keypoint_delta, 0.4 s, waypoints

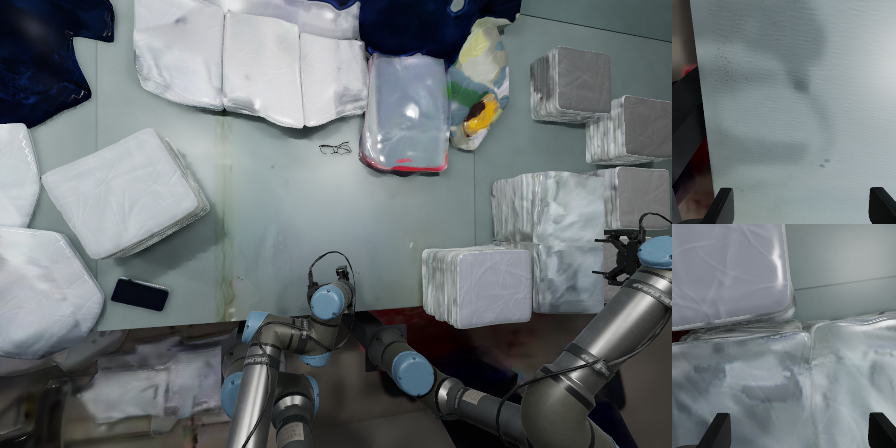R 949 693 -85, 0 100 0, 12 0 99, 87. L 278 980 -200, 41 91 -7, -11 12 99, 88. Camera 1081, 23 97 1, 97 -23 0

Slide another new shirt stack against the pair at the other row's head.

R500500500500500495501500504 L335489521486506495506496500
